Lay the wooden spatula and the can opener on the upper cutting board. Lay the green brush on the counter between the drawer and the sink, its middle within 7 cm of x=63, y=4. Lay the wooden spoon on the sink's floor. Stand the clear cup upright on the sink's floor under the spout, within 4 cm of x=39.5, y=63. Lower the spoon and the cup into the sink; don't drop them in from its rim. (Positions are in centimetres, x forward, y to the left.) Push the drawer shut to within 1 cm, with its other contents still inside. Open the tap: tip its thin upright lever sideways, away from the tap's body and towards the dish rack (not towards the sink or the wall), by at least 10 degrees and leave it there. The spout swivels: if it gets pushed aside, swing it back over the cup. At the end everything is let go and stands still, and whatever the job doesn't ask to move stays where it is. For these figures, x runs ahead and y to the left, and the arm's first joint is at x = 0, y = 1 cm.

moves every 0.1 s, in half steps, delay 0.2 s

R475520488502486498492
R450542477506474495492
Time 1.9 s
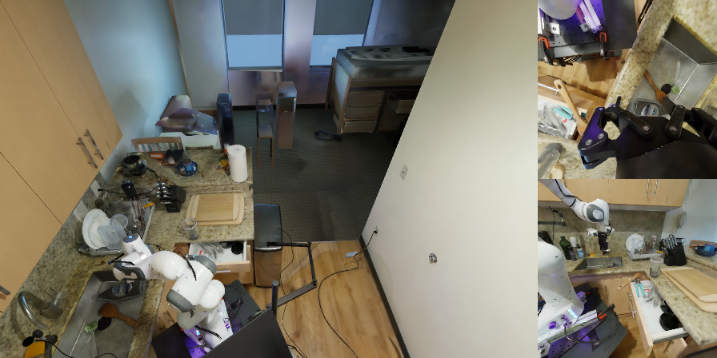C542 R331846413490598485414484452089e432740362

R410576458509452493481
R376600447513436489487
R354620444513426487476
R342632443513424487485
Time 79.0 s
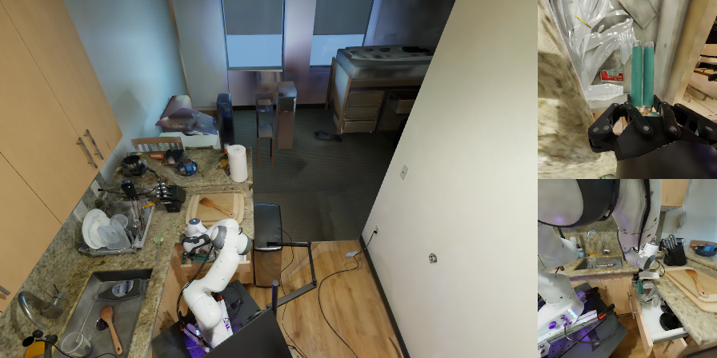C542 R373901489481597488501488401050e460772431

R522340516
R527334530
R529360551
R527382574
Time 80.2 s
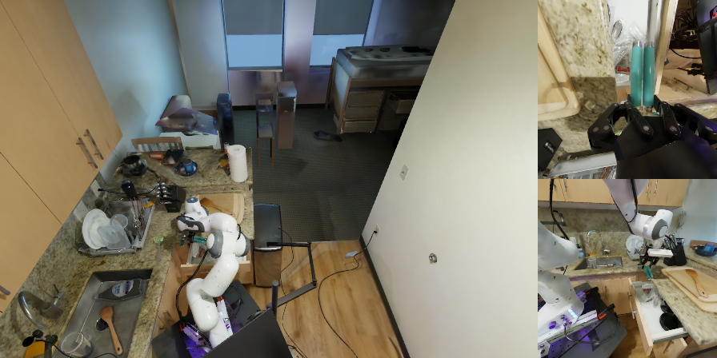C542 R377866498484598488501488401050e459760419

R504484522499496506490
R501490514
R499496506
R496502500
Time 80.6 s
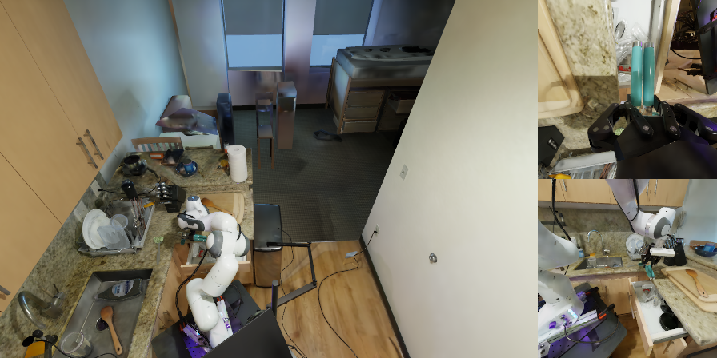C542 R378864501483598488503488401050e459760419

R496504496
R496502496
hold
hold
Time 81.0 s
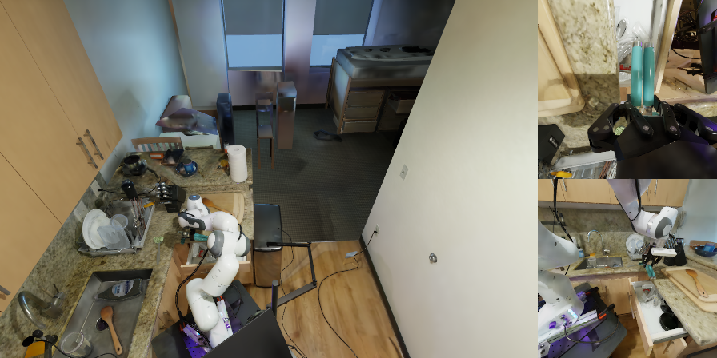C542 R378863501481597487504488401050e459761420

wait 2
R509500529504504496490
R513498557505508493490
R524498606507514489490
R530498644511518485490
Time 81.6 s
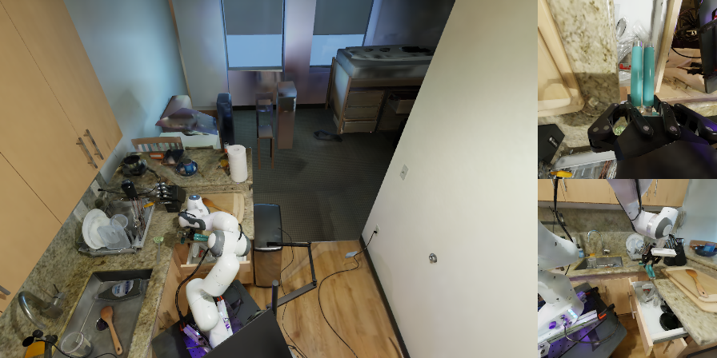C542 R378864503480597487503488401050e459762421

R536496671510520483490
R535496683512522481490
R534498686510524483490
R534502688510524483490
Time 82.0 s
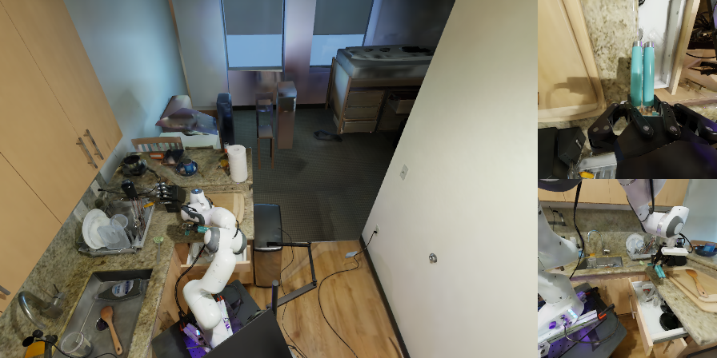C542 R383863525486599494495493400050e452766429

R531514682509524485490
R531524680507524485490
R522548649505520489490
R514570621503516494490
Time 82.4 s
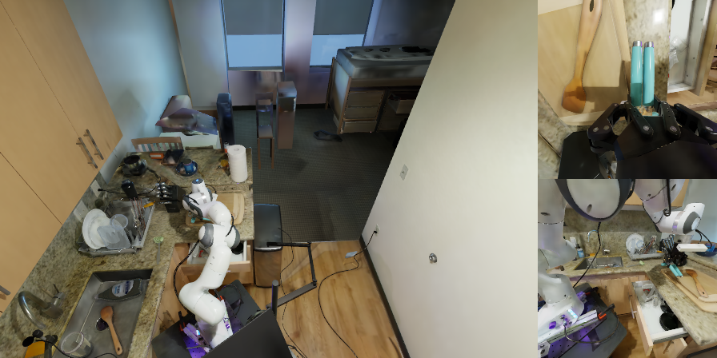C542 R387861547493600500487499401050e443773439

R508578584500512496490
R507574558500508498490
R510562537500506498490
R512552525
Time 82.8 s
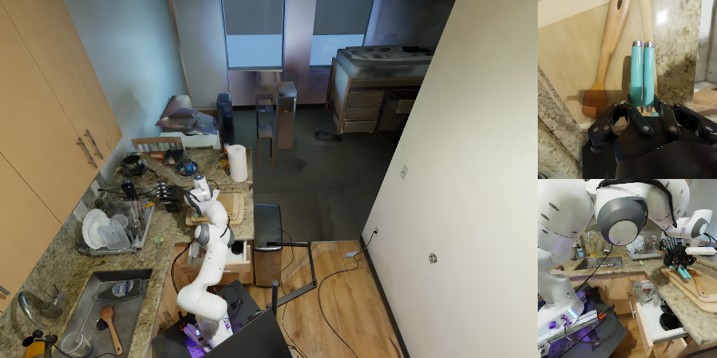C542 R388868562496600502480501402050e434786449

R514536517
R513524515
R511516513
R511512513
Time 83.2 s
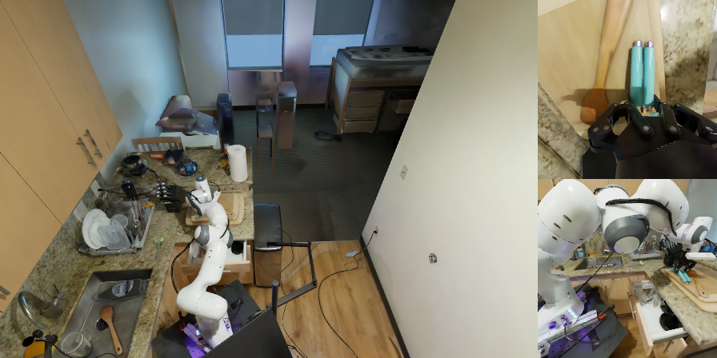C542 R388874564495600501479500402050e432792452

R511514511
R511514509
R509514507502500496516
R505510506502500498516
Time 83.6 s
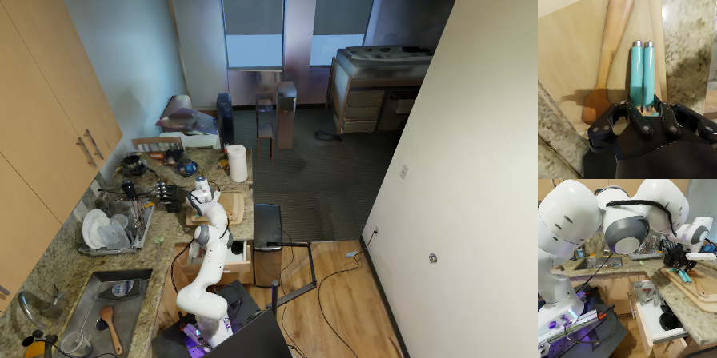C542 R388874565495600502478501402050e432792452

R503504506502500498516
R500502504500500500510
hold
R500506498
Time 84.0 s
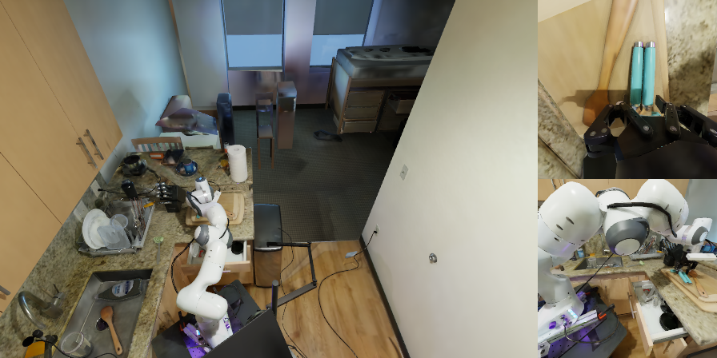C542 R389875566497600503479502402066e431793452

R500506496
R500504496
hold
hold
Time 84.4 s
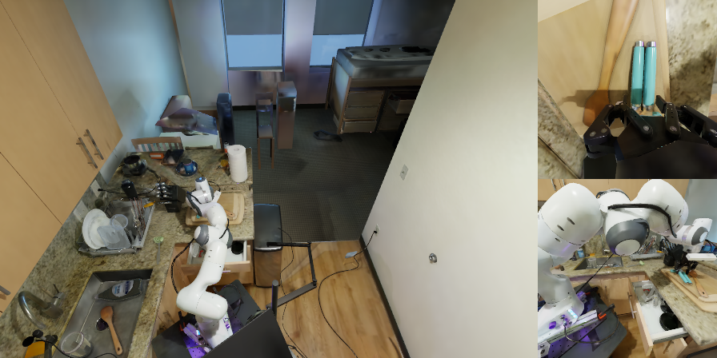C542 R389875566497600503478502402066e431794452

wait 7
R502464498
R502428496
R512406455498514500500
R522396414498528498500
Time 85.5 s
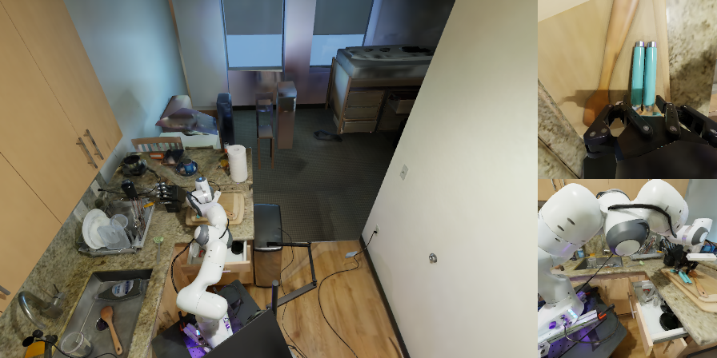C542 R390874567497600503479502402066e432791451

R537430360495546494485
R553472316491558493485
R562512285491566491480
R568540265491570489489
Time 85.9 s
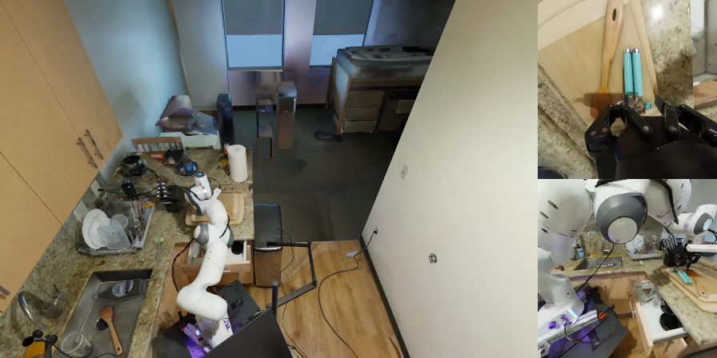C542 R390861560495600503467501406058e435782446

R570556244489572487483
R569564230487574485490
R571564228488574483482
R578554239492576481490
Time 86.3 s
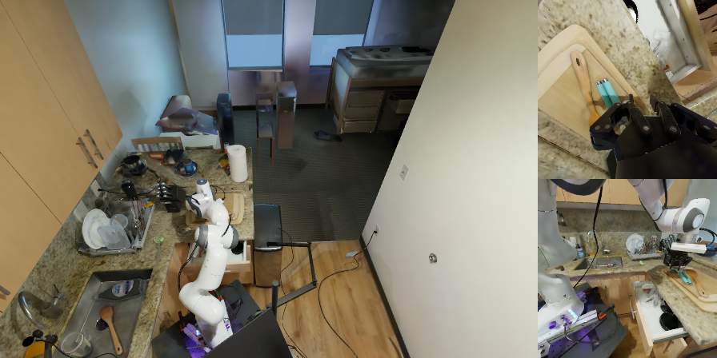C542 R397861537494600500439496421038e442762429

R585544251494578478482
R594538258496580476491
R598542266498578474477
R603546273499576470485
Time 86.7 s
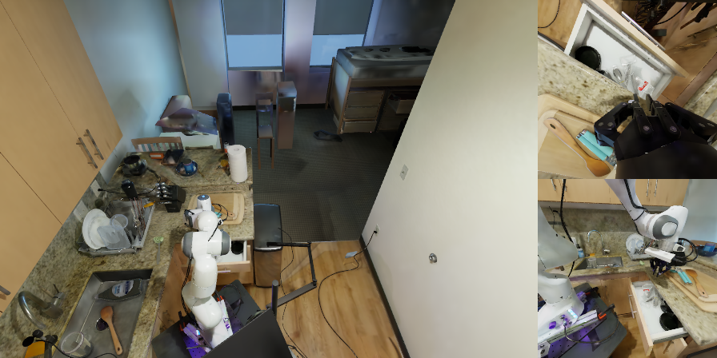C542 R401867505491599492416489446020e433746408

R605566289501568470486
R600586304503560472495
R581624342506544475500
R564658373504530482500
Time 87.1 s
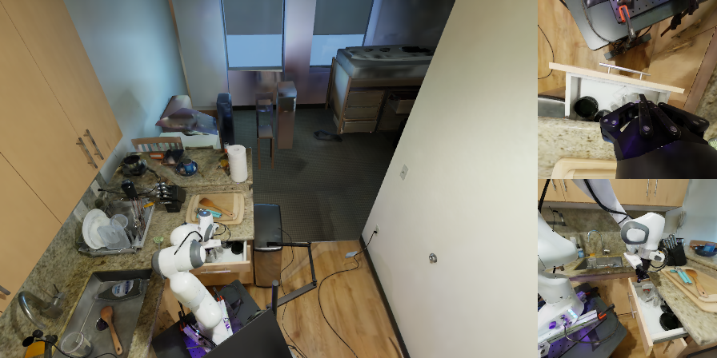C542 R408875475493599489403491478000e412740387

R544668411503520488500
R524668437498512496500
R501644466499510506500e728542681
R482630482499510512500e707556669
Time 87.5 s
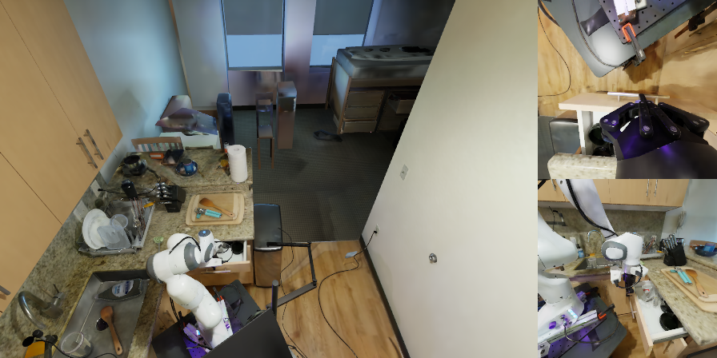C542 R418893459505600492401505489000e411741387

R476606480499510514500e662554635
R472584479497510514500e612548602
R470560477495510513500
R472532485497508508500
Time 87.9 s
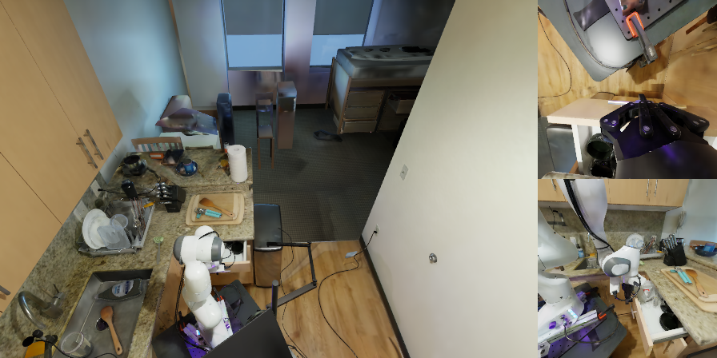C542 R421906458505600493401505490000e431743402

R481512492
R485504491
R489502489
R491502489
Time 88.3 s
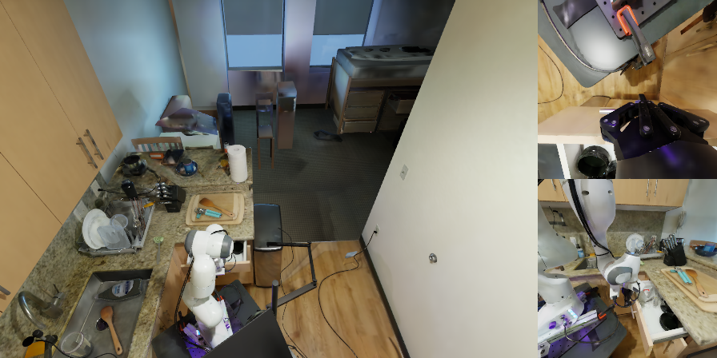C542 R418911457501600491400500492000e439748410

R495502488
R497502488
R499502490
R501500494
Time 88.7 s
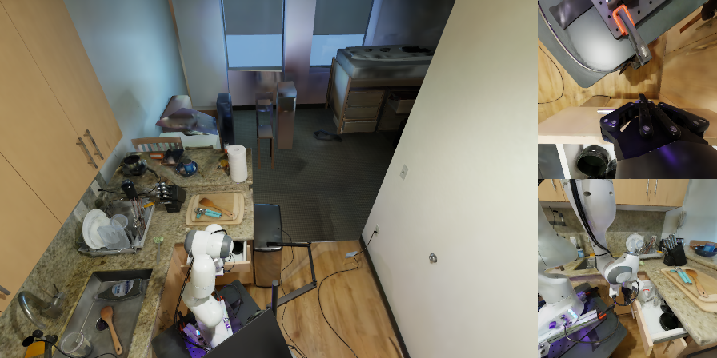C542 R417911456501600492400500494000e439748410

hold
hold
hold
hold
